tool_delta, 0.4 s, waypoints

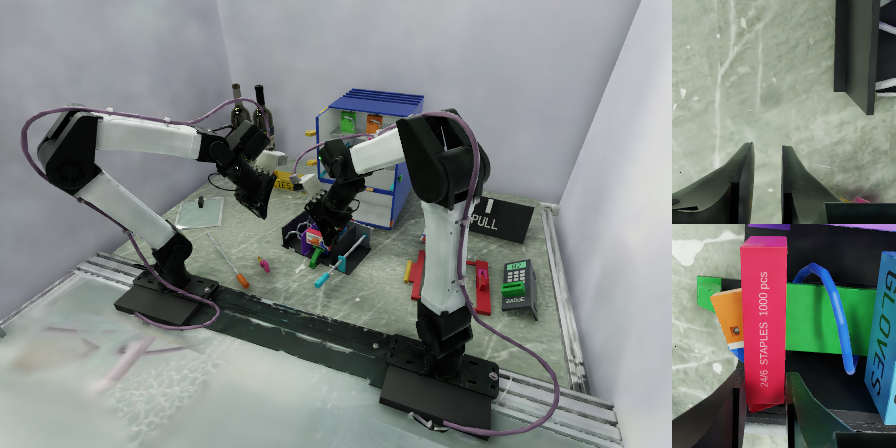R -20 549 723, -43 87 24, 48 0 88, 15. L -195 523 800, 32 82 47, 82 0 -57, 11. Camera 627, 0 58 82, 100 0 0

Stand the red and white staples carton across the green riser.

R500512496501496502485 L500500500500500500499
